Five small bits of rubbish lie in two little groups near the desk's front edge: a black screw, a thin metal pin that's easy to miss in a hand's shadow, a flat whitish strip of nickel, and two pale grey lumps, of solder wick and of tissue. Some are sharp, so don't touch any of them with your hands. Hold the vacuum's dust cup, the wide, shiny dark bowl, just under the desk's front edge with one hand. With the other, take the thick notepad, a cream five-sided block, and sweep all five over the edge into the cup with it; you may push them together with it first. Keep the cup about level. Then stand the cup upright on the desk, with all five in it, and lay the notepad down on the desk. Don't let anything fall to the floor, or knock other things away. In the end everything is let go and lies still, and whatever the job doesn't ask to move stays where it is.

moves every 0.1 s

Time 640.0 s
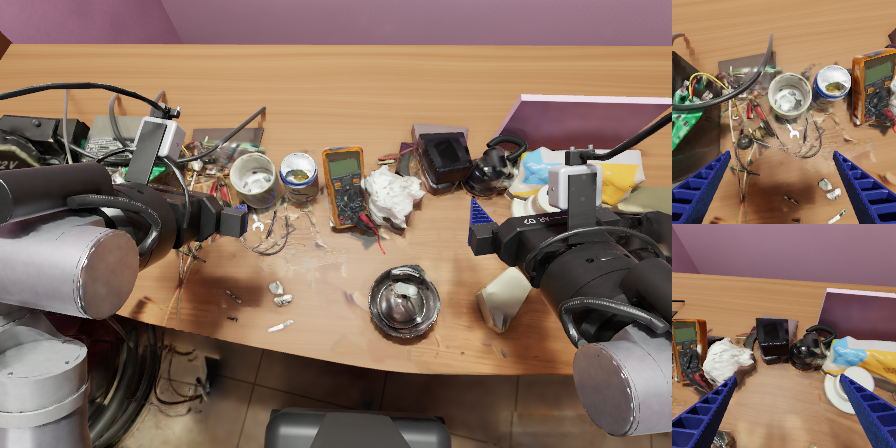C571 R553629305489556582599500513104e563588184 L448633306513582555598498479103e431596210

L505501501500502500500e500500500
L517504503502507500500e498500501
L535507504503514501500e497500502
L552512501504520501500e496500503
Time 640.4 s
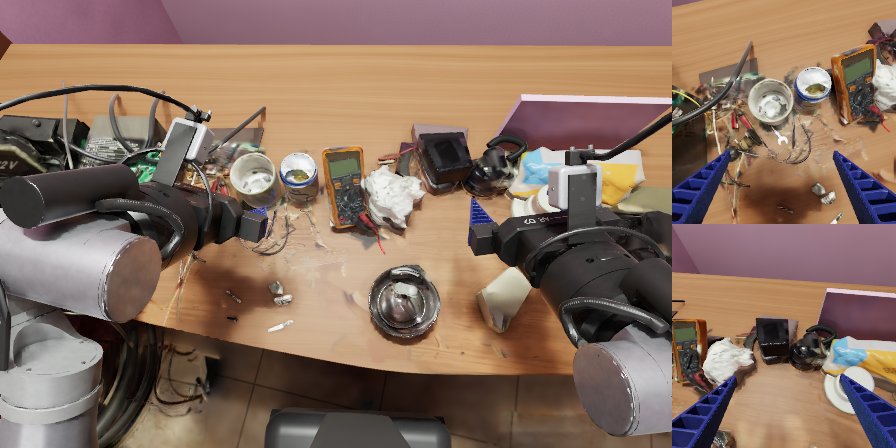C571 R553629305489556582599500513104e563588184 L458635307521581555594500465103e430596210

L566515497505525501500e494500504
L575519487506528501500e493499504
L581522476506530500500e492499504
L581525463505532500500e492499504
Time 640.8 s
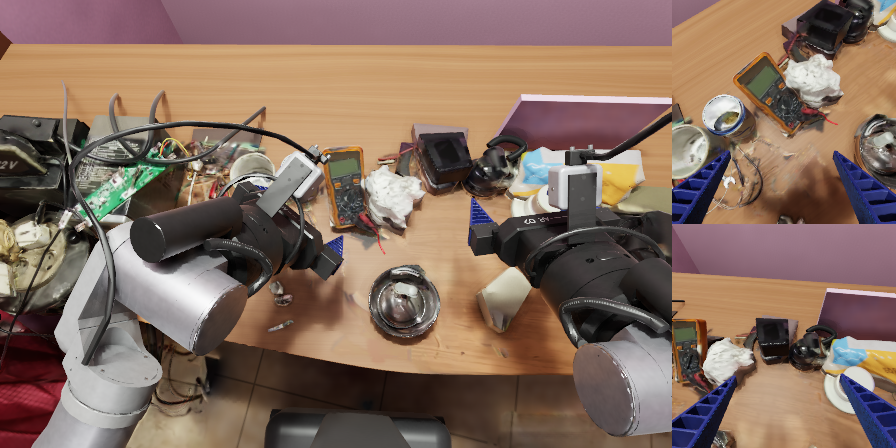C571 R553629305489556582599500513104e563588184 L489643301542576550572505431103e427596212

L576526452505532500500e492499503
L568527442505530499500e492498502
L557526437504527499500e491498501
L546524437503525499500e492498502
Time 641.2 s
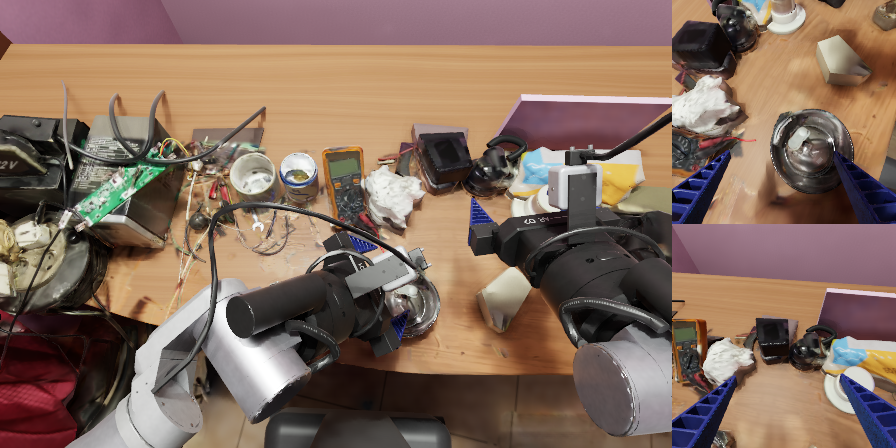C571 R553629305489556582599500513104e563588184 L516653278561572533538510408103e424595213

L534519444503521499500e494498502
L521515456502515499500e495499501
L511509473501509500500e497499500
L504504490500503500500e499500501
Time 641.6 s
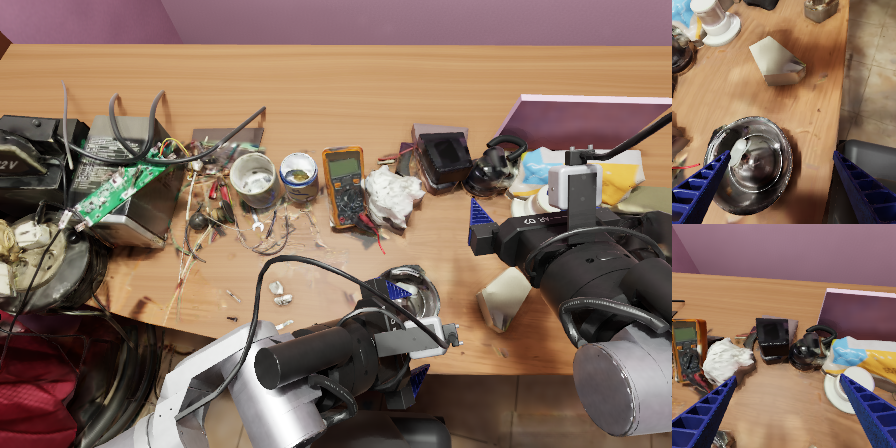C571 R553629305489556582599500513104e563588184 L524658262567570523521512403103e422595213

L501501498
hold
hold
hold
hold
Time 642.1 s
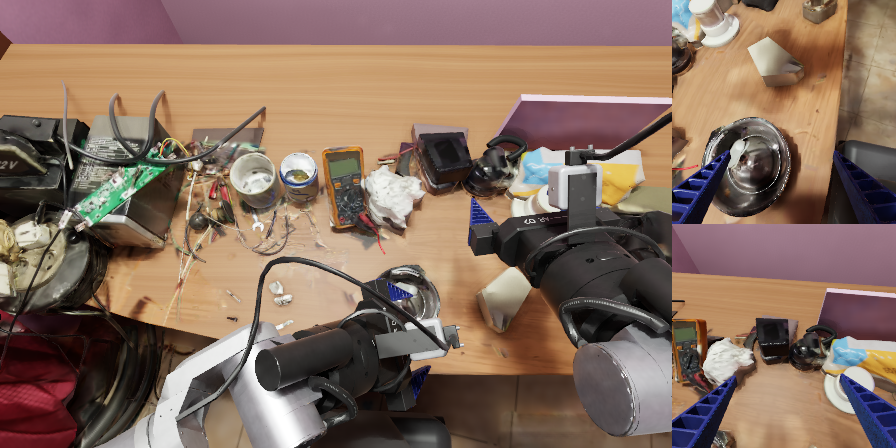C571 R553629305489556582599500513104e563588184 L524658262567570523521512403103e422595213

L500505500500500500460
L500509499500500500460
L500511499500500501460
L500510499500500500468
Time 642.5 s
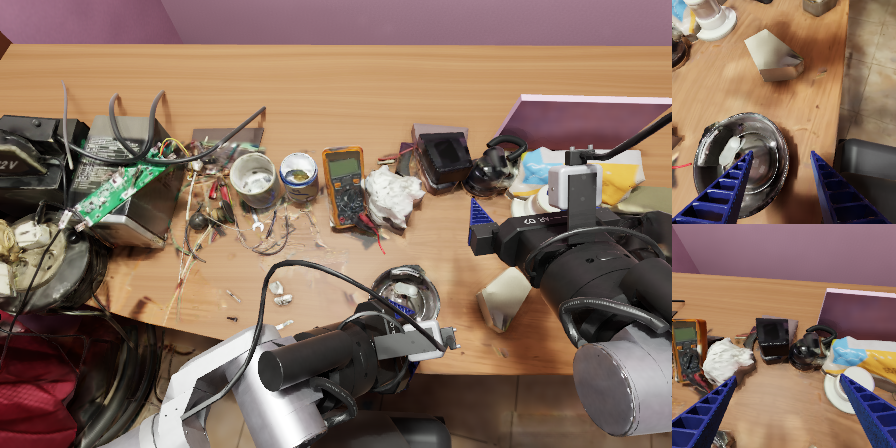C571 R553629305489556582599500513104e563588184 L524661262567570523521512403053e423595213

L500509500501500500480
L500510499500501500492
L501509499
L501506501
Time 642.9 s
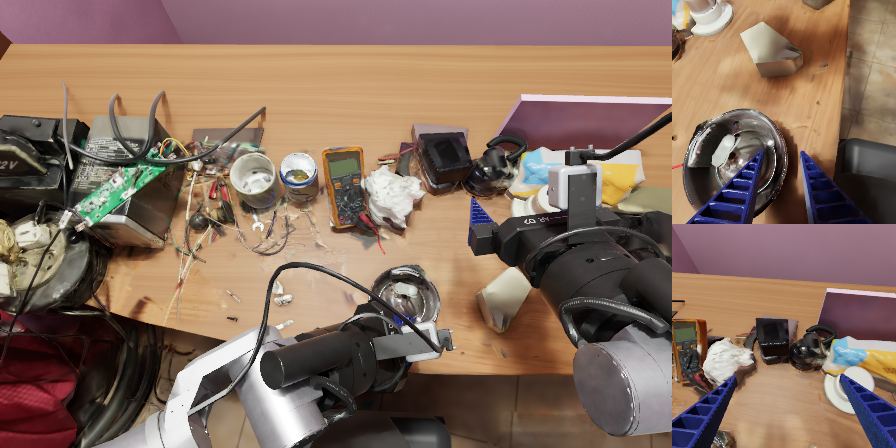C571 R553629305489556582599500513104e563588184 L523665262567570523520512403039e423595214

L500506500
L501505500
L501505500
L502505500
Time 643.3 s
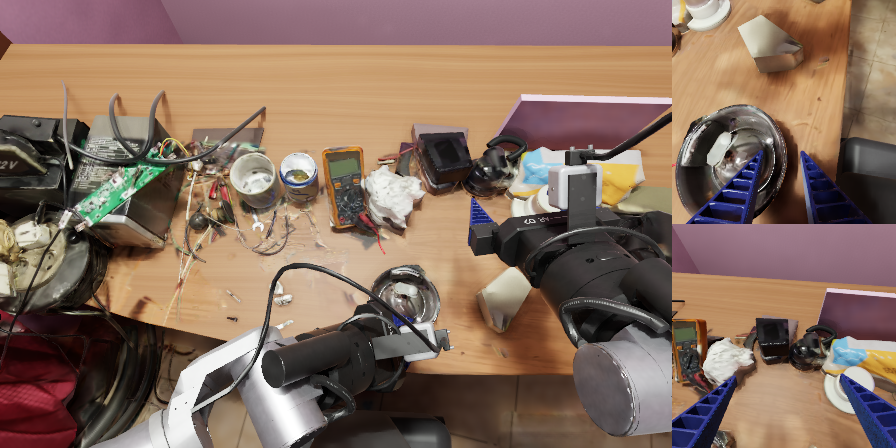C571 R553629305489556582599500513104e563588184 L523667262567570523520512403039e423595214

L501505500
L501502500
L501500500500500500462
L501500500500500500462
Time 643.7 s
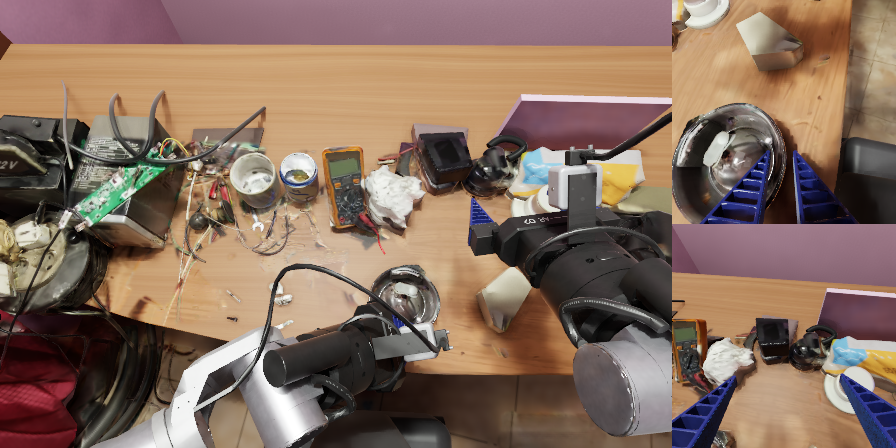C571 R553629305489556582599500513104e563588184 L523668262567570523520512403015e424595215

L501500500500500500476e498500504
hold
hold
hold
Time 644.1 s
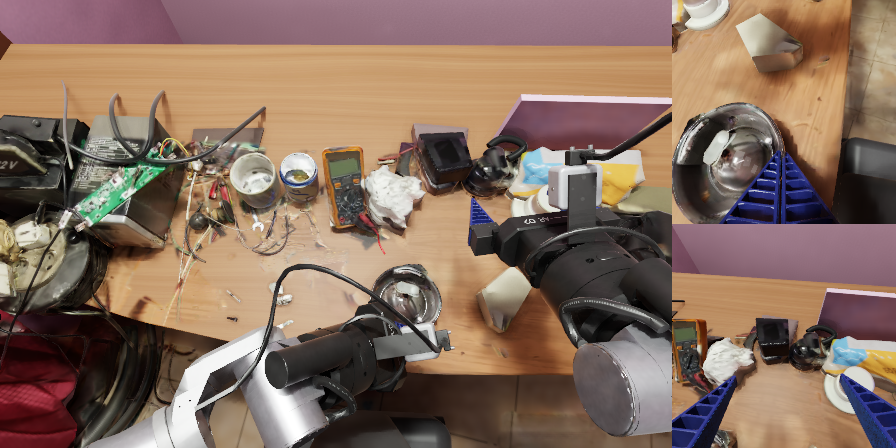C571 R553629305489556582599500513104e563588184 L524668262567570523520512403004e423595215

hold
L500495500
L500491500
L501489500
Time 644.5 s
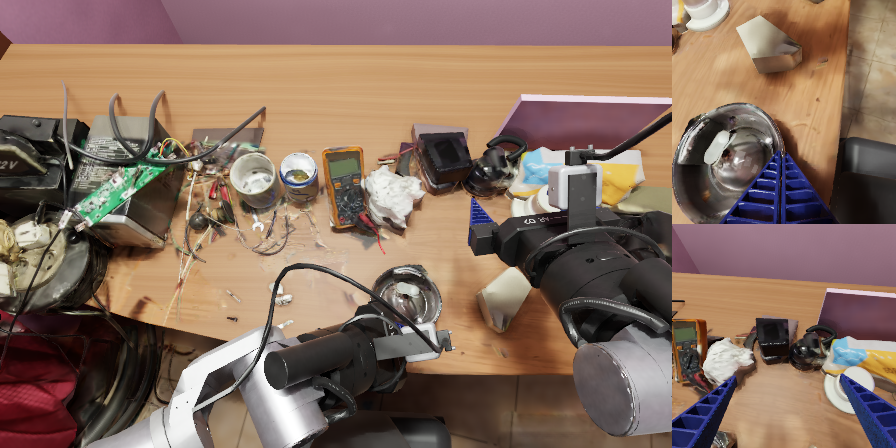C571 R553629305489556582599500513104e563588184 L524667262567571522520512403004e423595215

L501489501
L500493501
L500497502
hold
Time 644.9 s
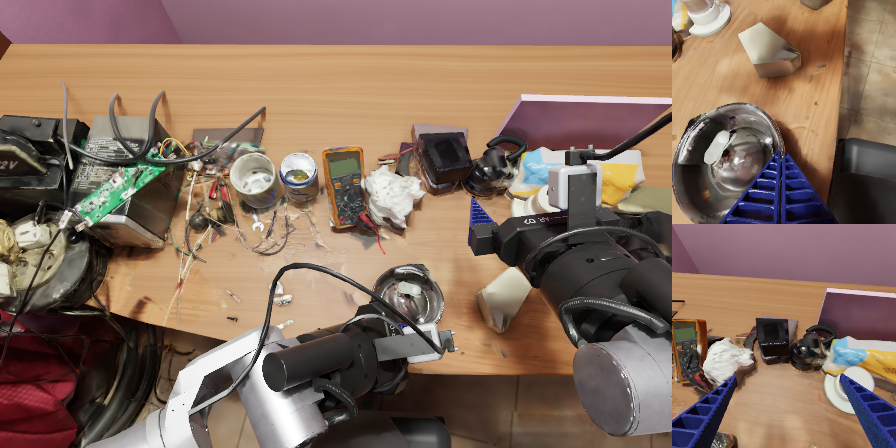C571 R553629305489556582599500513104e563588184 L524665261567571522520512403004e422595215

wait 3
L494499498500501500497
L489499494500503500497
L488500492500504500497
L494498494
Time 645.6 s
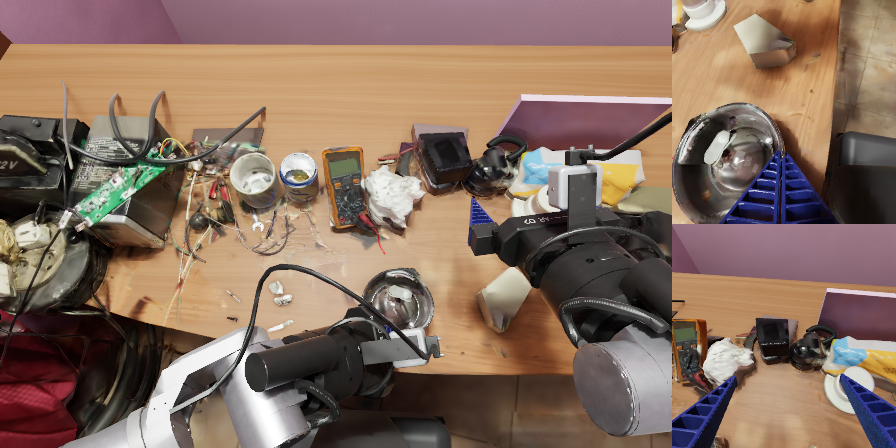C571 R553629305489556582599500513104e563588184 L519665260567571520517512402004e417593216

L493498495500503499497
L491498493500504499497
L488500492500504500497
L490498491500504499497
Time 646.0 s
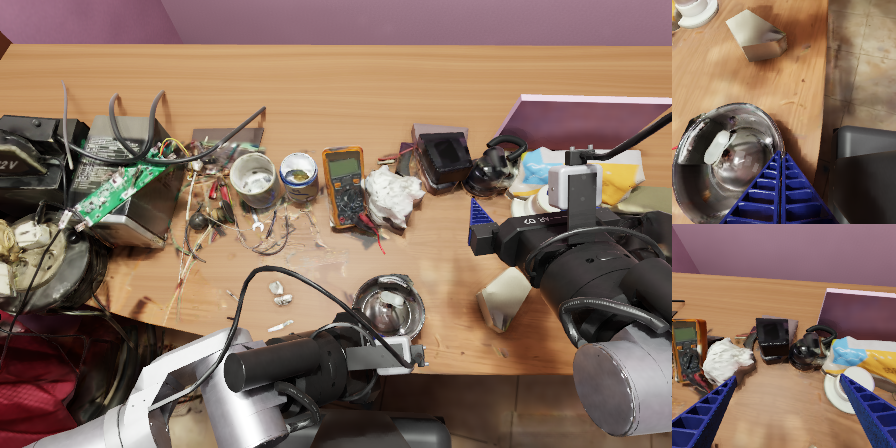C571 R553629305489556582599500513104e563588184 L515665257569571517512512401004e412591217

L489499492500504500497
L489499493499504500497
L491498493499504499497
L491499493500504499497
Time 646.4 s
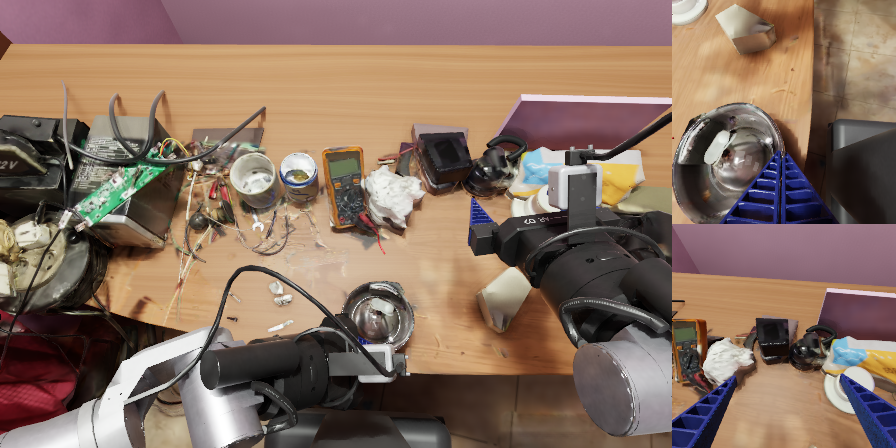C571 R553629305489556582599500513104e563588184 L510665254569571512507511401004e407588220

L490499492500504500497
L489499492500504500497
L489498492500504499497
L489499492500504500497
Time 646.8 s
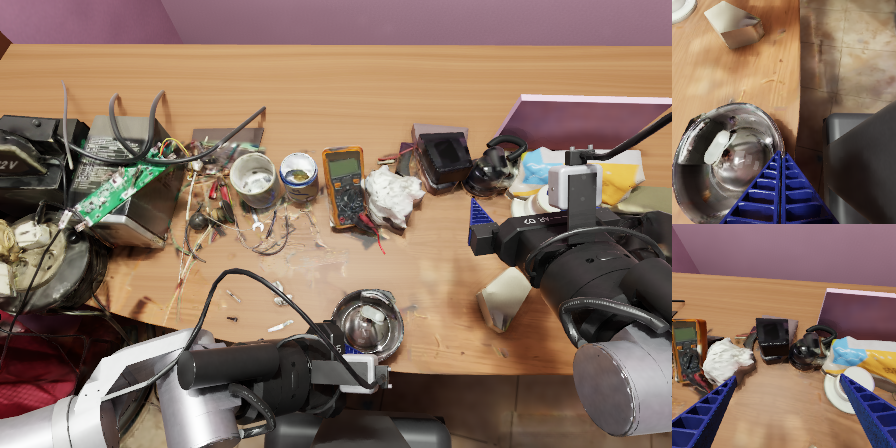C571 R553629305489556582599500513104e563588184 L505665251570571509501511401004e402585222

L489499492500504500497
L490499492499504499497
L491499493
L491499494500503500497
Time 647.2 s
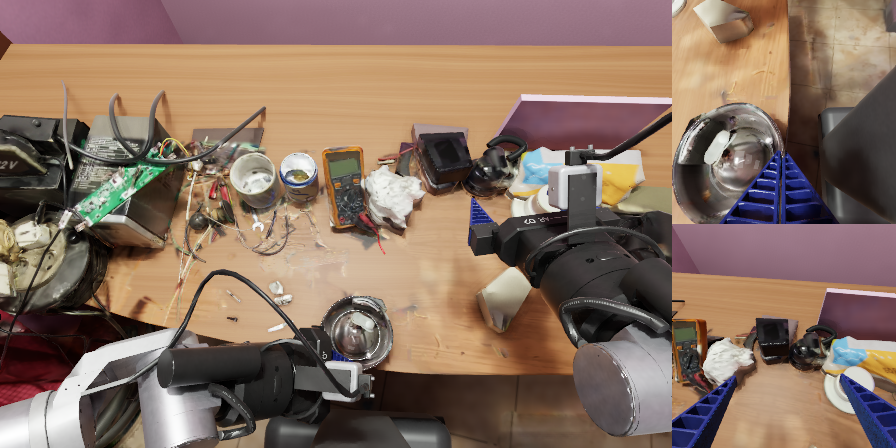C571 R553629305489556582599500513104e563588184 L500665248570571505497510401004e397581225

L490499492500504500497
L488500492500504500497
L489499492499504500497
L489499492499504500497
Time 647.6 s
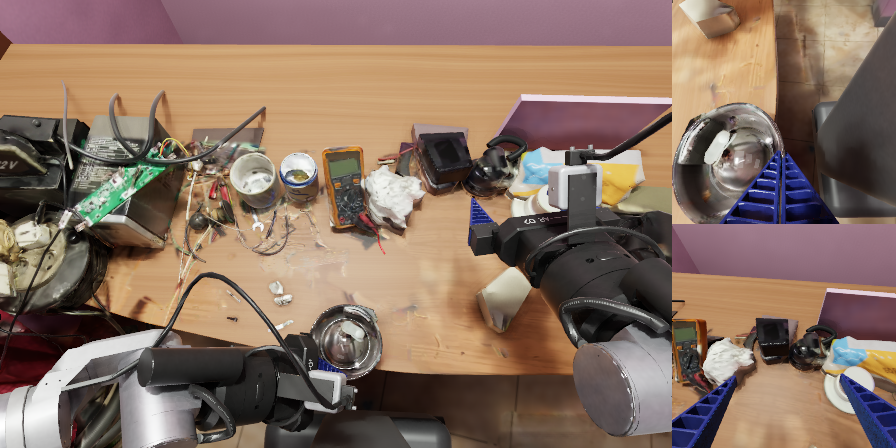C571 R553629305489556582599500513104e563588184 L495665245570571500491509401004e394577228

L489499492500504499497
L488499491500504499497
L490500493
L490500494499503500497
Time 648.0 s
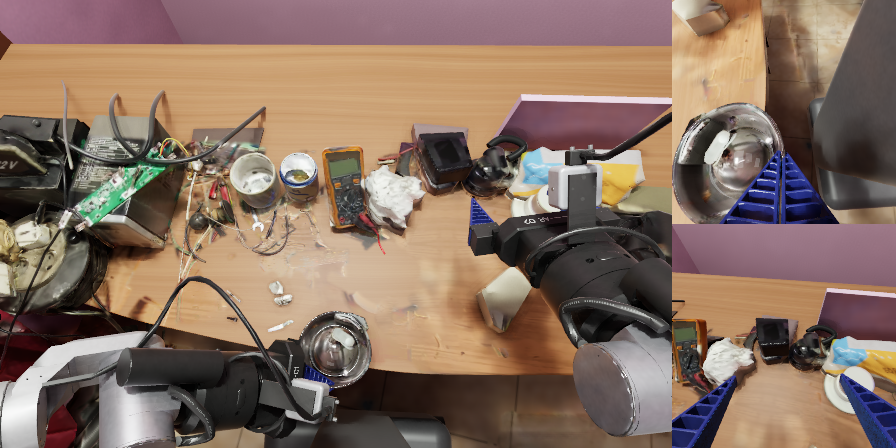C571 R553629305489556582599500513104e563588184 L491665242570571497487509401004e390573230

L490499492499504500497
L488500493500504501497
L488500492499503500497
L488499492499503499497
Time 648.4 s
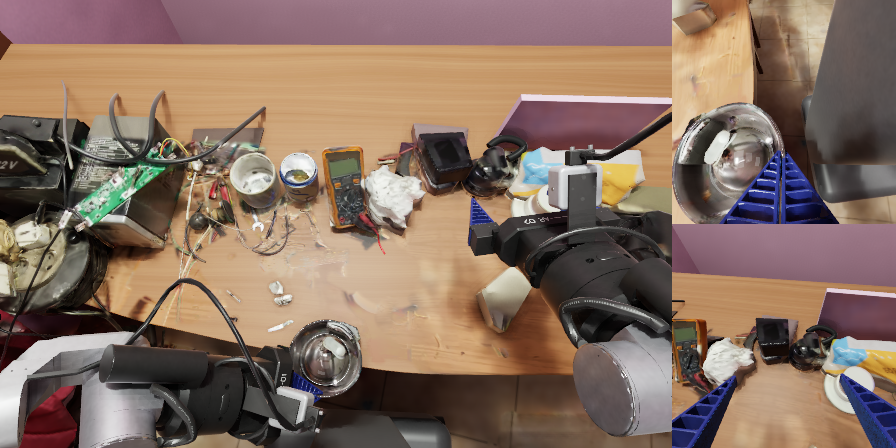C571 R553629305489556582599500513104e563588184 L486664239570571493482508402004e388570234

L487500492500504500497
L487501492500504500497
L490500494500503500497
L490501494500503501497
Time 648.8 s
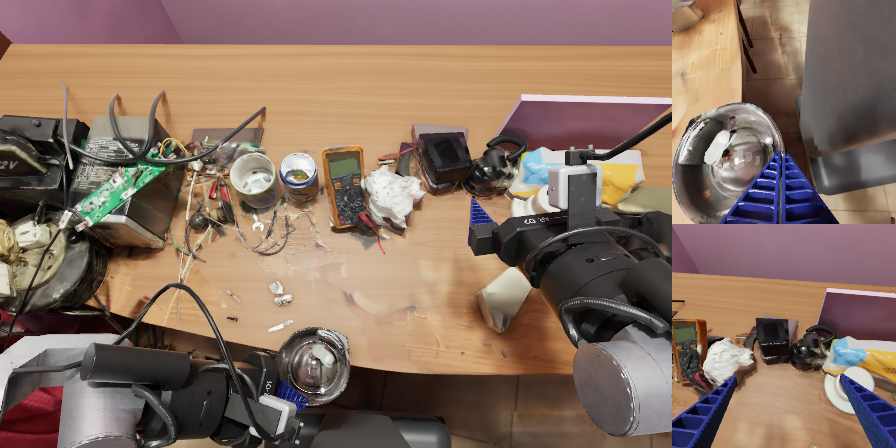C571 R553629305489556582599500513104e563588184 L481665236569571489477508403004e386565239

L489500493499503500497e500489519
L488499492499504500497e501488523
L486501493500505501497
L487501492500504500497
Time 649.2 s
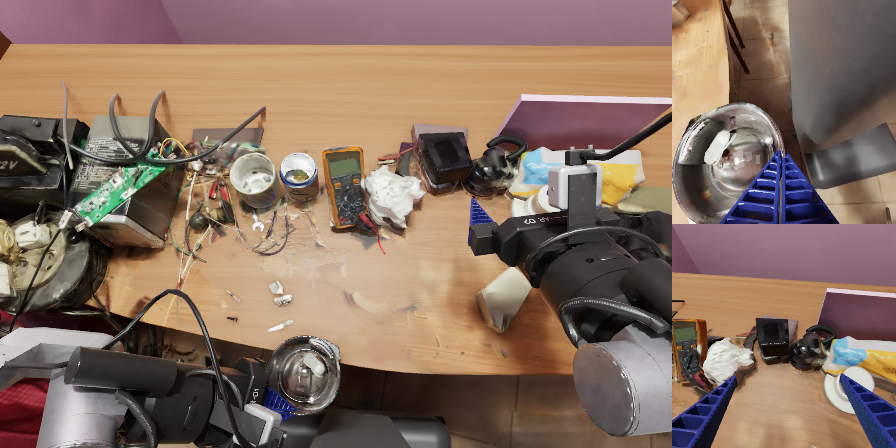C571 R553629305489556582599500513104e563588184 L476664233569571485472507404004e386561245

L487500492500504500497
L485500492499504500497
L489500494
L488502495500503501497
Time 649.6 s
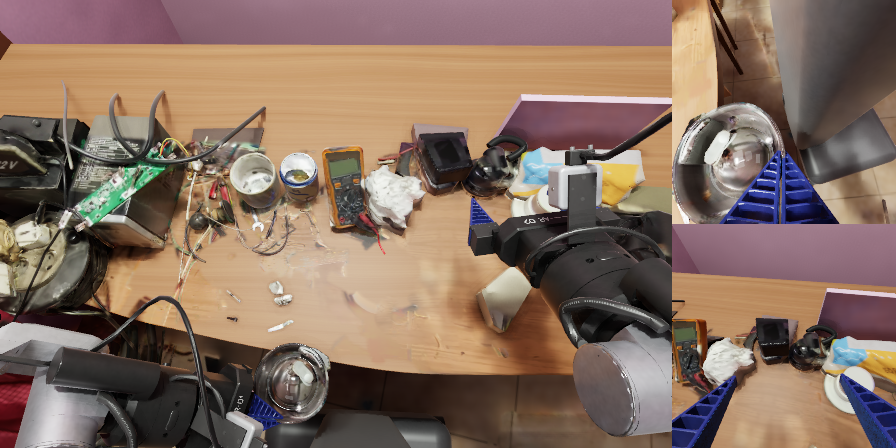C571 R553629305489556582599500513104e563588184 L471664230568571481467506406004e387558251

L488501493500504500497
L487501493500504500497
L487501492499504501497
L487501492499504500497
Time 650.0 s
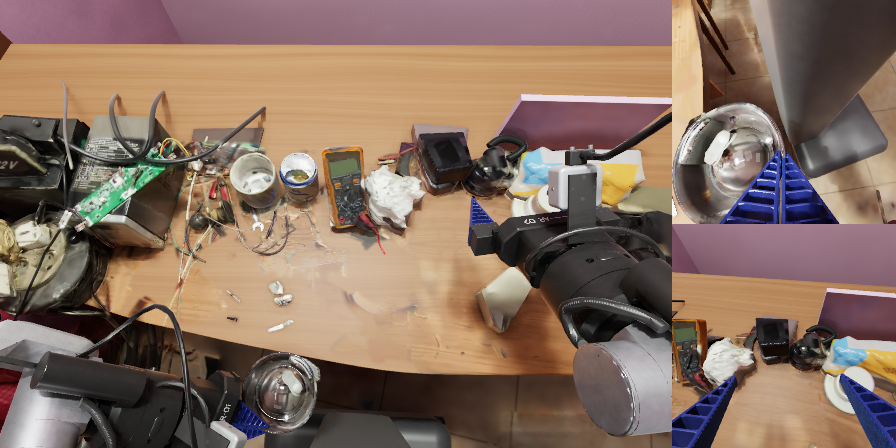C571 R553629305489556582599500513104e563588184 L466665227567571477462506408004e388556254

L491500496
L491506498
L492510497500501500497
L491512497
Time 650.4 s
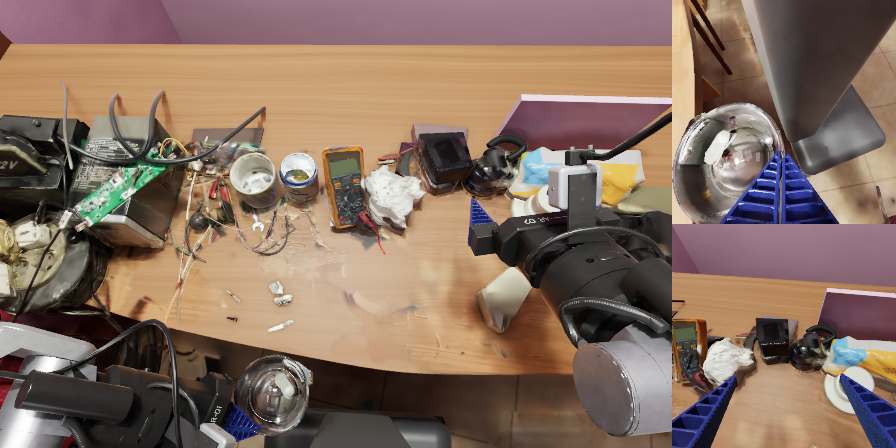C571 R553629305489556582599500513104e563588184 L463667227566571476461506408004e388556254

L492511497499502500497
L494508498
L496509499
L496512499
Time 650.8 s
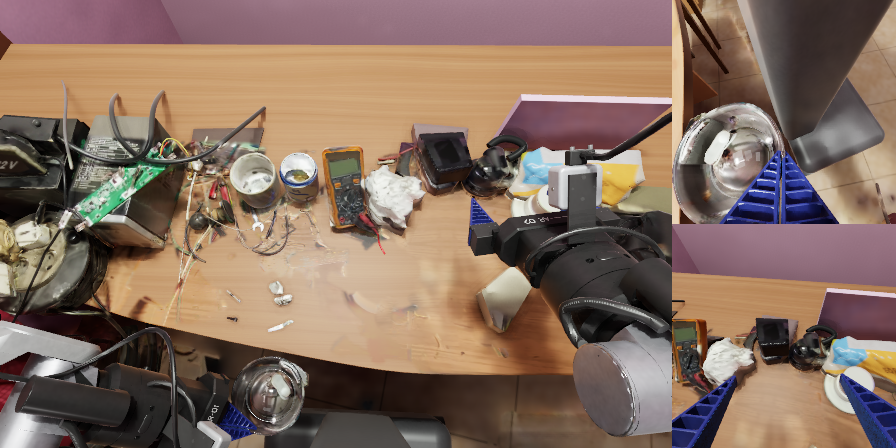C571 R553629305489556582599500513104e563588184 L461671226566571474459505409004e389559253

L495514500
L495514501
L495514500e501510492
L495514499e501510490
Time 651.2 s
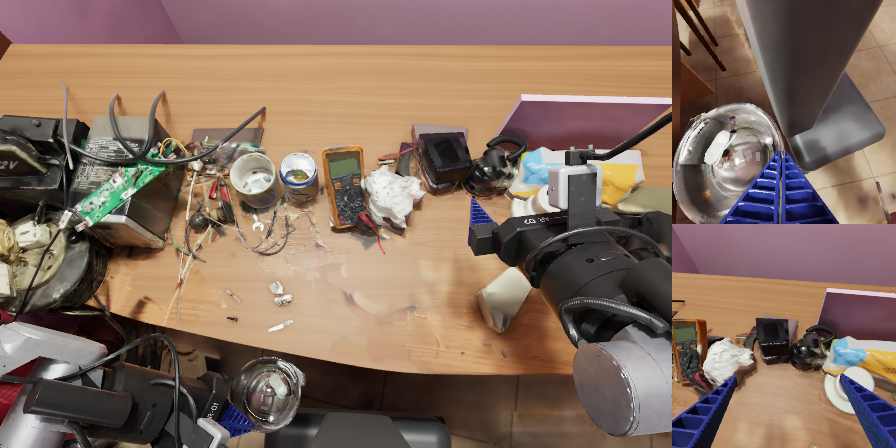C571 R553629305489556582599500513104e563588184 L459677226566571474459505409004e391563252

L498508501
L499508502
L498510502
L496512502
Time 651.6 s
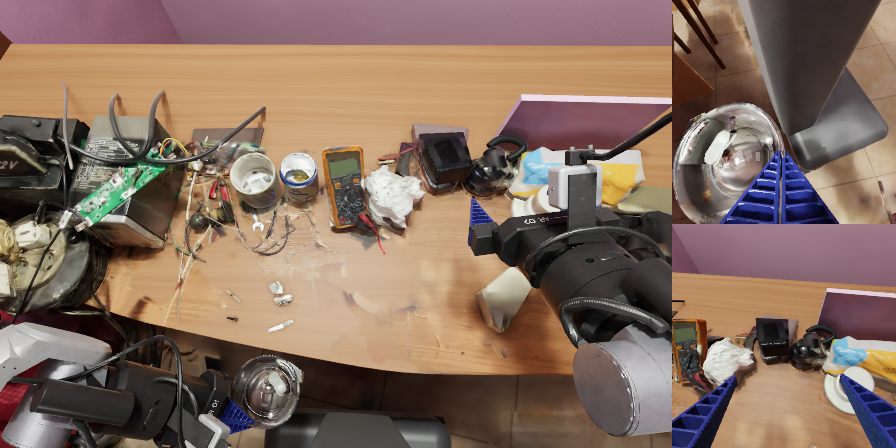C571 R553629305489556582599500513104e563588184 L457681227566571474459505409004e392566250

L496511502e501508491
L498508501e499506490
L500504505
L501502507
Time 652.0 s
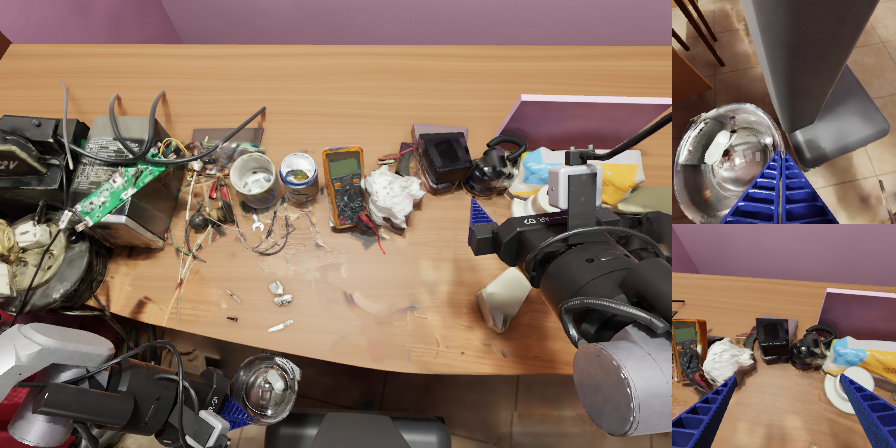C571 R553629305489556582599500513104e563588184 L457684228566571474459505409004e392568248

L501502508
L500502507
L500501505
L500501505e498501496
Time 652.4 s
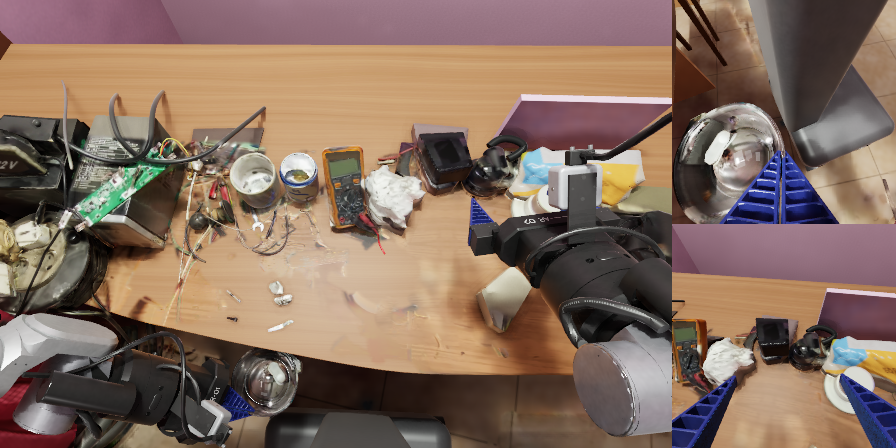C571 R553629305489556582599500513104e563588184 L457684231566571474459505409004e393568249

L500501503e497501494
L500500504
L500500504
L500500505
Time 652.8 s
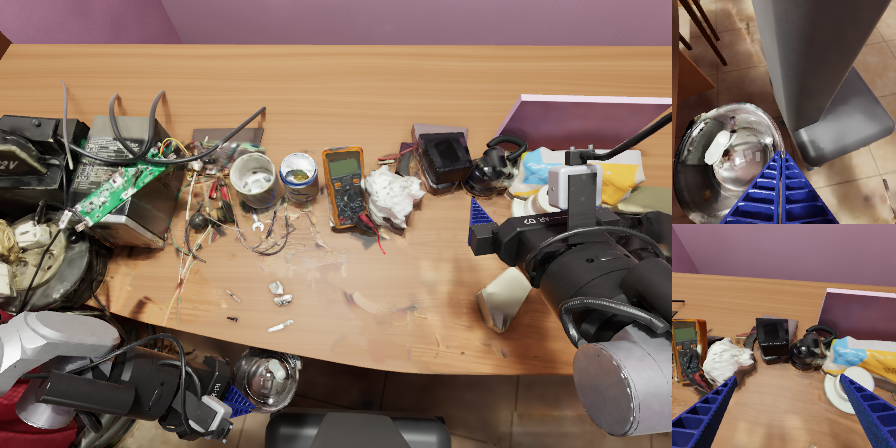C571 R553629305489556582599500513104e563588184 L457685233566571474459505409004e393569248

L500500505
L501499503
L501499503e498500496
L501500503e498501495
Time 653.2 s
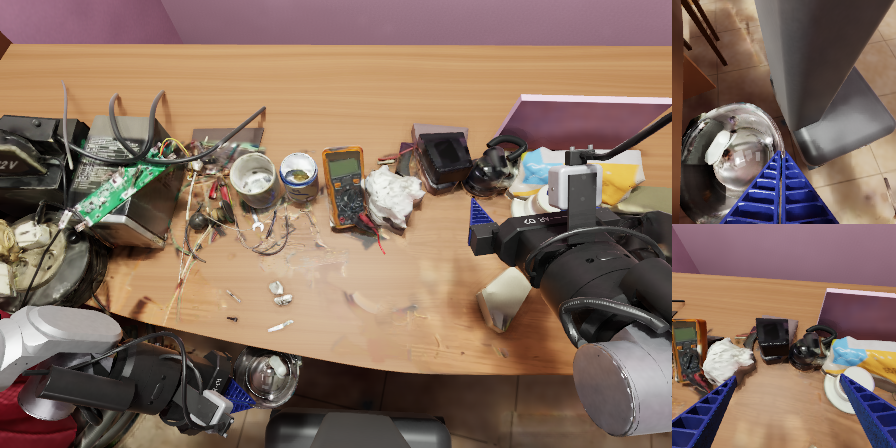C571 R553629305489556582599500513104e563588184 L457684234566571474459505409004e393569248

L501500505
L500500505
L501499504
L501500504
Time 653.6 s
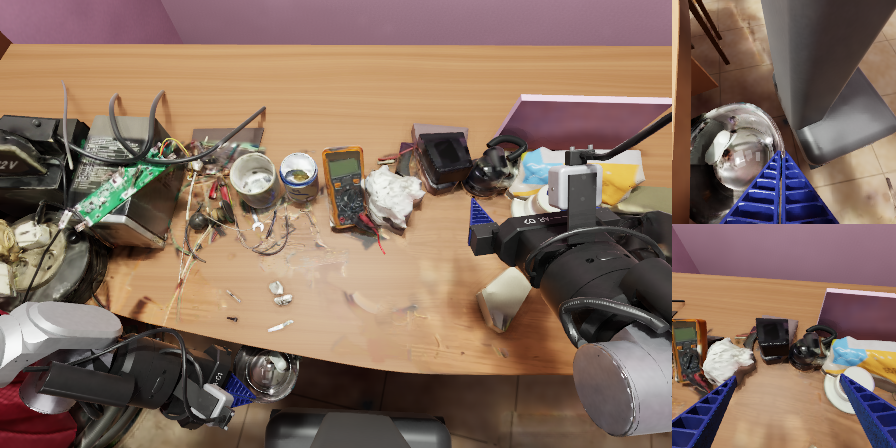C571 R553629305489556582599500513104e563588184 L457684236566571475459505409004e393569248

L501500502
hold
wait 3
R499501500e500500500
R497504499498500501500e501500501
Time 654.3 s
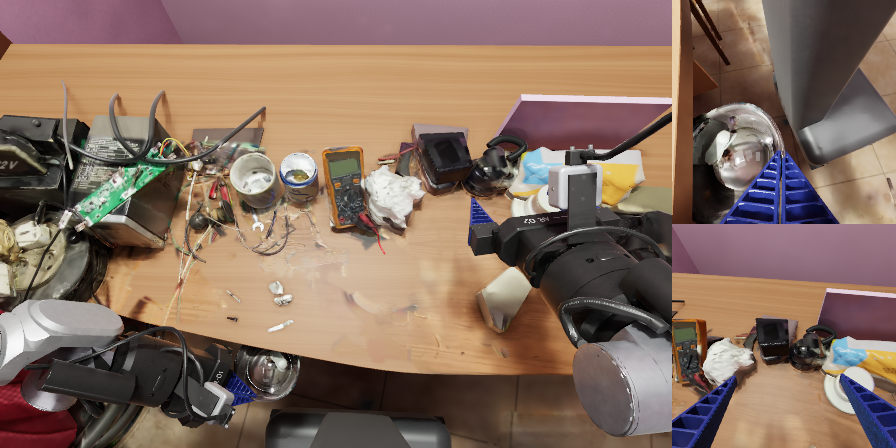C571 R553630305489557582599501513104e563588184 L457684237566571474459505409004e393569249

R493509496496501503500e503501503
R490512495495502504500e505501504
R488516493493502504500e505502505
R486519491492503504500e506502507
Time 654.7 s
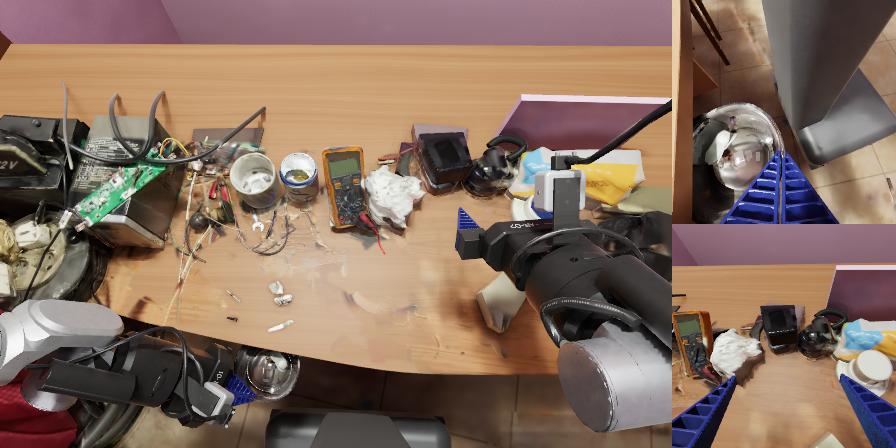C571 R549635303488563577599508509104e565588185 L457684237566571474459505409004e393569249

R486521490491504504500e508502508
R486523487490504503500e509502509
R488524486490505503500e509502510
R490524484490507502500e509502510
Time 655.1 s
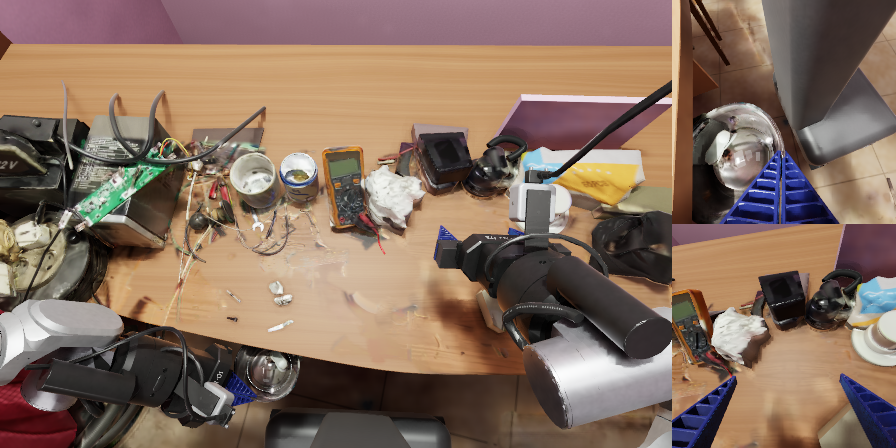C571 R544645297491573568599514498104e569589189 L457684237566571474459505409004e393569249

R493524483490508501500e510502511
R495523482491509500500e510502512
R501522482491510498500e511501512
R504519482492511497500e511501513
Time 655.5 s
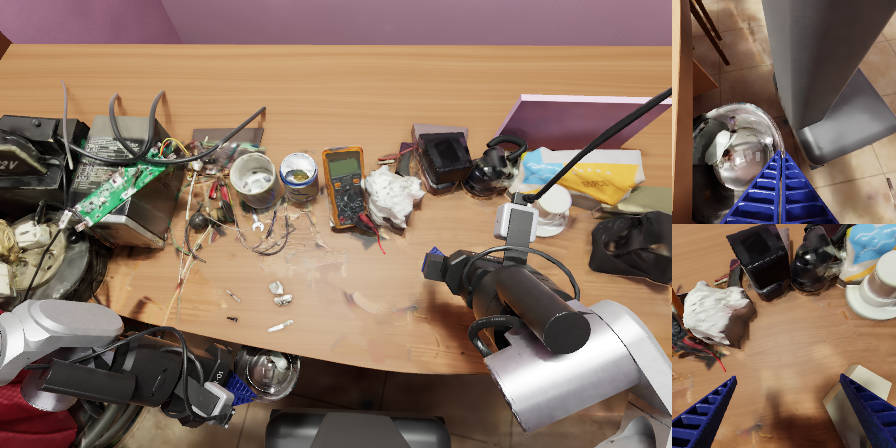C571 R544654290502581558597512481104e573590194 L457684237566571474459505409004e393569249

R508516484495512496500e511500512
R511514484497512496500e511500511
R514512485498512495500e510499511
R516509488499512494500e509500512
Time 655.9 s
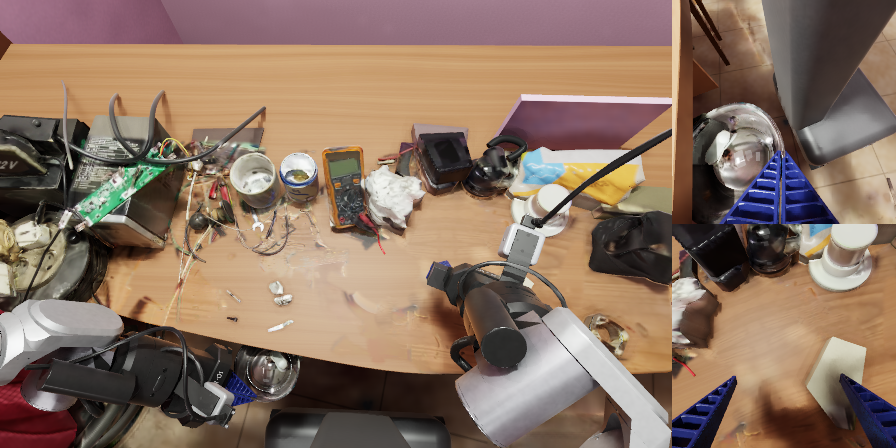C571 R549659283518583553592505461104e577589198 L457684237566571474459505409004e393569249

R517505491501512494500e509500512
R518502492503511494500e509499511
R518501494504510494500e509498509
R517500495505509495500e507499509
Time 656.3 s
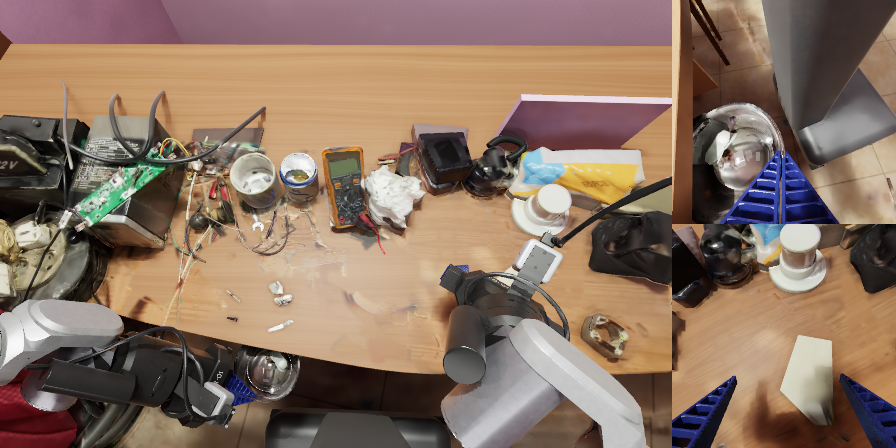C571 R557660280533578553584501446104e580589202 L457684237566571474459505409004e393569249

R515498497505508495500e507498508
R513497497504506496500e505499507
R510497499504505497500e504499505
R509498499503504497500e503499504
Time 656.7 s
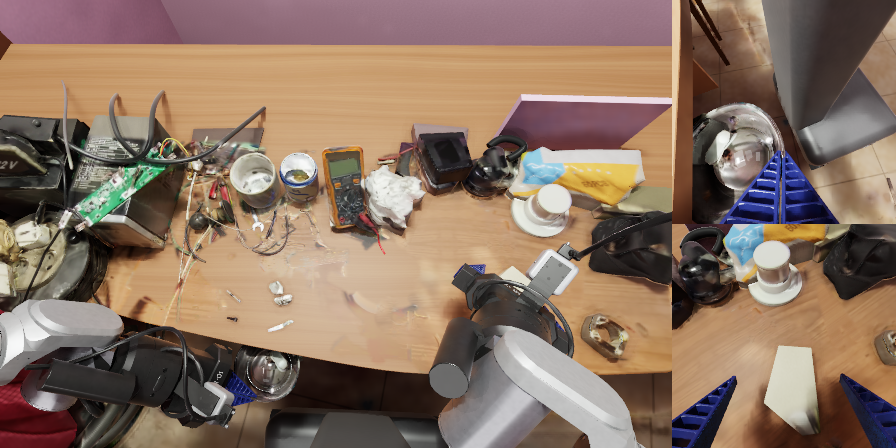C571 R562659279542573553578500438104e582589205 L457684237566571474459505409004e393569249

R505499500502502498500e502499503
R502499501e502499501
hold
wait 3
R501508500500500500492
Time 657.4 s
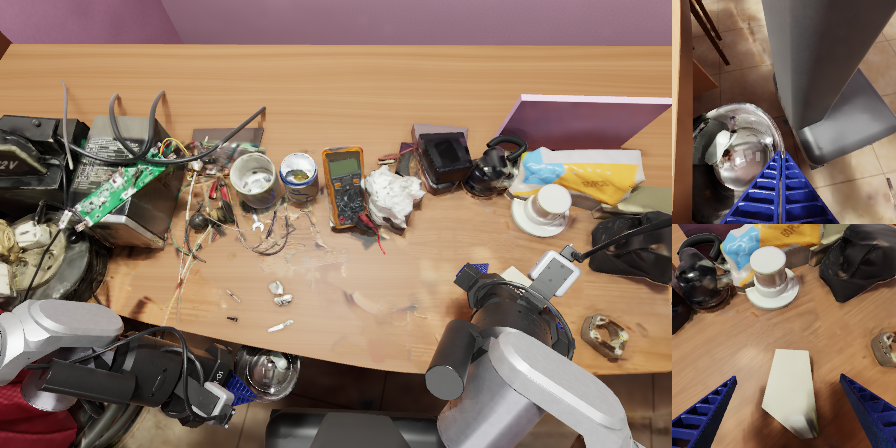C571 R563659279544572554578500437102e582589206 L457684237566571474459505409004e393569249

R502517500500500500492
R502521500500500500486
R501520500500499500490
R500517500500499500494
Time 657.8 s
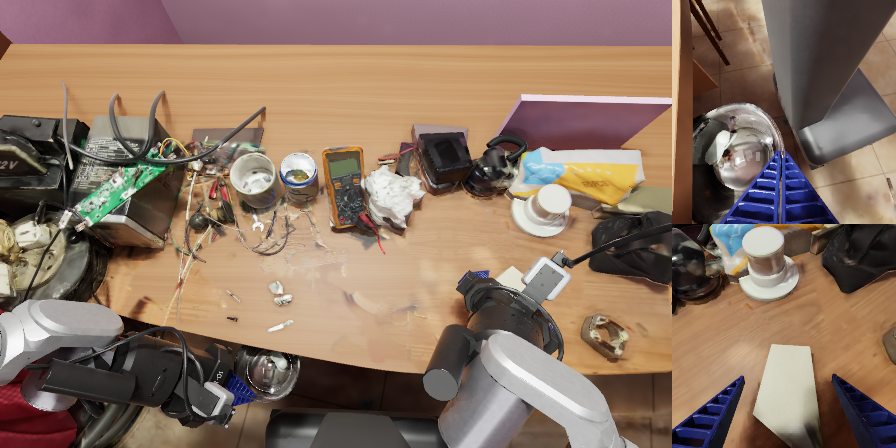C571 R564667279543572554578500438088e582589206 L457684237566571474459505409004e393569249

R500514500
R499507501500500500492
R499502500500500500492
R498500500500500500484
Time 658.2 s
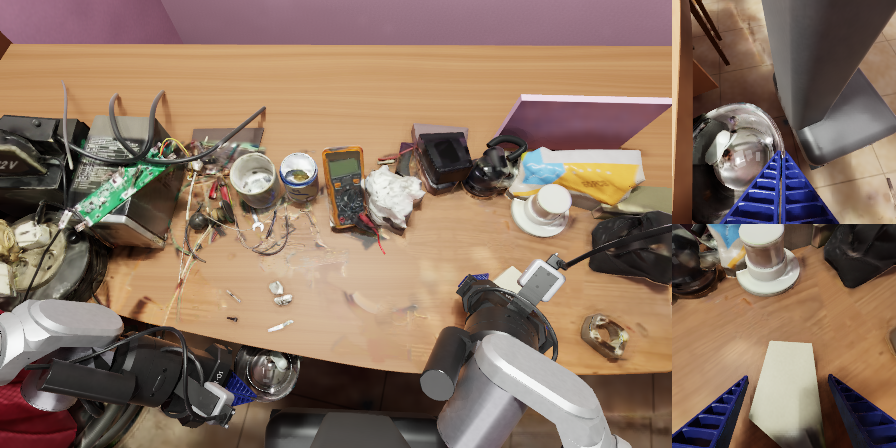C571 R564669280543572554578500438078e581590206 L457684237566571474459505409004e393569249

R499500500500500500484
R499500500500500500484
R499500500500500501484
R499500500500500501484
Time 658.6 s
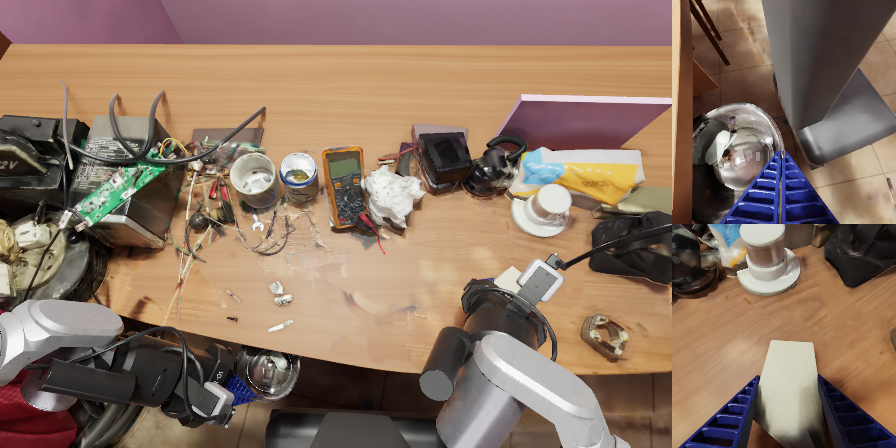C571 R563669280543572554578500438057e581590206 L457684237566571474459505409004e393569249

R500500500500500500484
R500500500500500500484
R500500500500500500492
R500500500500500500492
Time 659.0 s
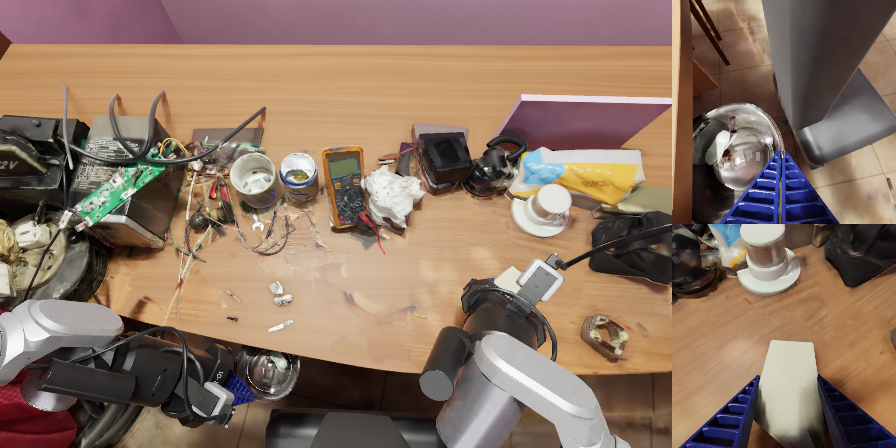C571 R563669280543572554578500438057e581590206 L457684237566571474459505409004e393569249

R500493500500500500492
R500485500
R500483500
R501485500
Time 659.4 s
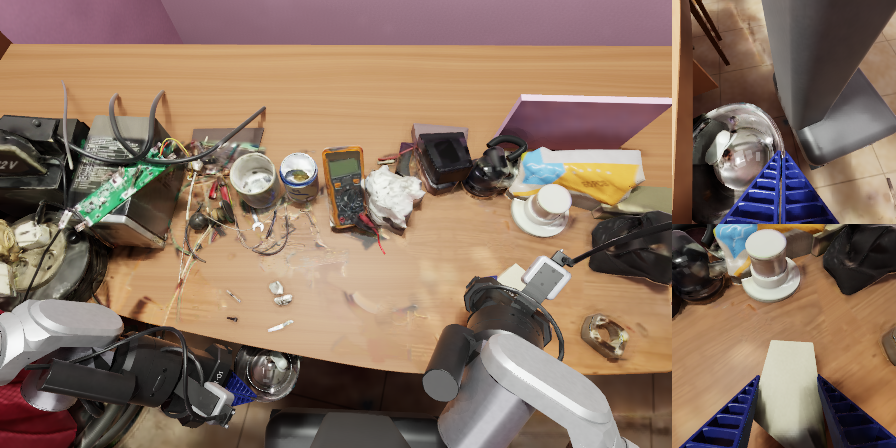C571 R563664280543572555578500438057e582589206 L457684237566571474459505409004e393569249

R501492500
R500497501
hold
hold
R494499501500493500490
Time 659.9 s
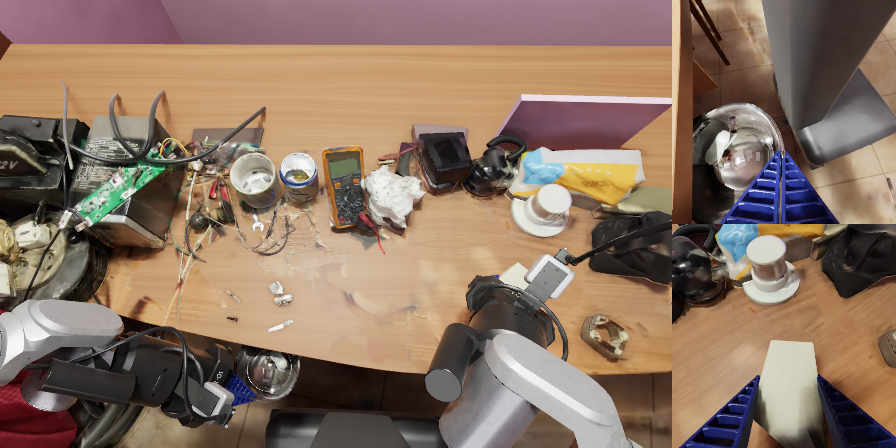C571 R563663280542572555579500439057e583588206 L457684237566571474459505409004e393569249

R488499502500484500490
R485500502500481500490
R485500501500481500490
R483500502500480500490
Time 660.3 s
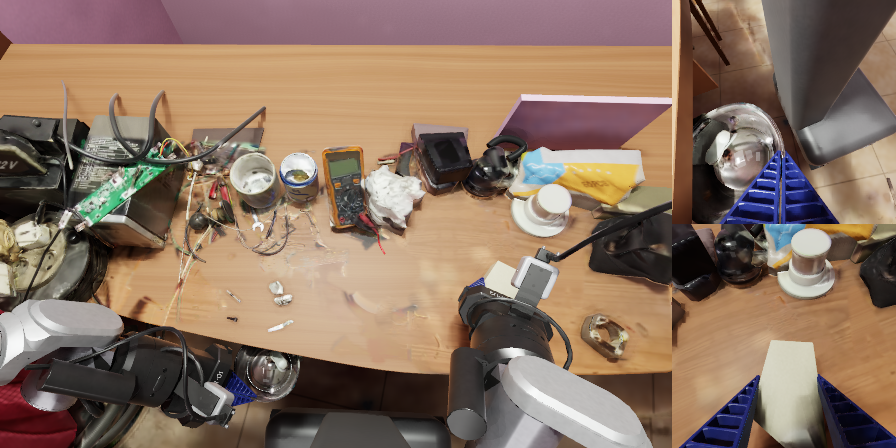C571 R557663280526572564593500462057e590584206 L457684237566571474459505409004e393569249

R484499503500480500490
R484499503501481500490
R484499502501481500490
R483499502500481500490
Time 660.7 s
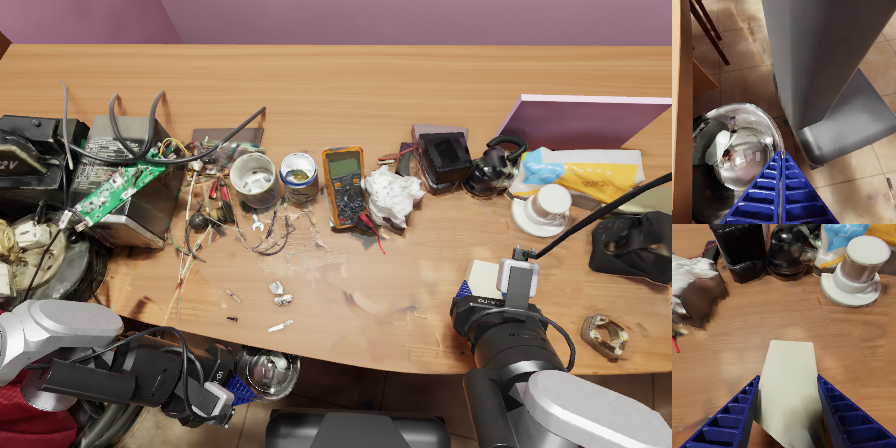C571 R550663281507572569599500489057e597580209 L457684237566571474459505409004e393569249

R483499502500481500490
R480499502500481500490
R480499501500481500490
R478499502500481501490
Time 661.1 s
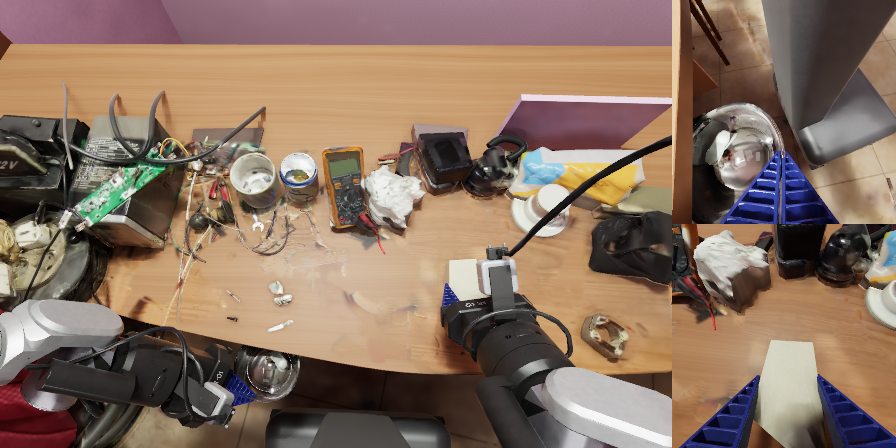C571 R542663282488572568598500517057e602575214 L457684237566571474459505409004e393569249

R478500501500481500490
R475499500501480500490
R474500499500480500490
R471501499500481500490
